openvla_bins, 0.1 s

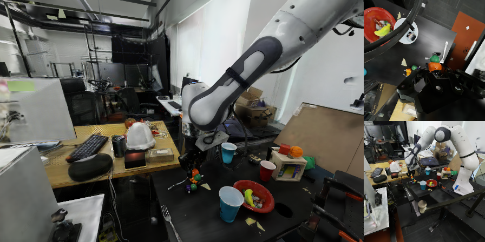R 48 206 575, 3 97 24, -75 18 -63, 42. Camera 602, 4 -93 -36

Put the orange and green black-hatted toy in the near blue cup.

141 131 128 135 126 134 2
